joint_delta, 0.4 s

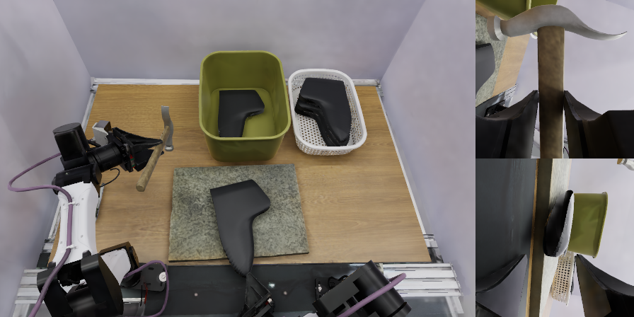R joints 127 110 27 27 78 -35, -1 -21 43, 71 68 -19, 13 13 98, 55. L joints 23 57 42 -19 64 -72, 269 240 258, 69 -68 -26, 34 -1 94, 28. Camera -169 18 940, 52 2 -85, 7 -100 2

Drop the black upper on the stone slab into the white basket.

R419523536489491497501 L500500500500500500472
